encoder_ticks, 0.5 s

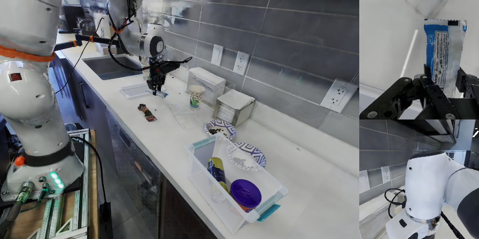R joints 16 21 24 -121 -15 141 -75, 449 371 66, 3 0 -100, -82 -57 -2, 36. Camera 188 -511 514, 36 74 -56, 92 -38 9
2233,2284,2319,668,1876,3657,1196,36

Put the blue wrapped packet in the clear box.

2213,2257,2342,660,1907,3624,1162,0
